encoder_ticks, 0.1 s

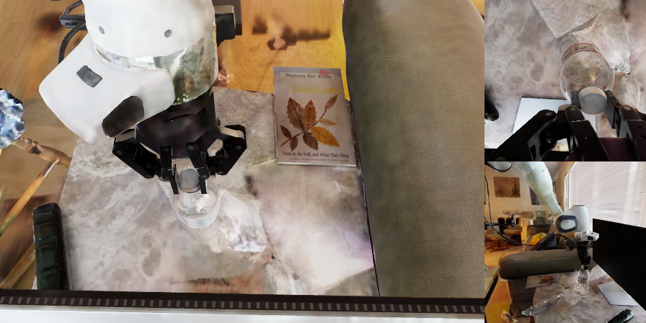R joints 29 40 -19 -112 23 157 -6, 631 97 190, 14 -1 -99, -1 100 -1, 30. Camera 806 152 575, -46 2 -89, 4 100 0
2374,2499,1834,769,2309,3836,1976,30

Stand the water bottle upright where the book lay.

2372,2497,1833,770,2309,3828,1975,0
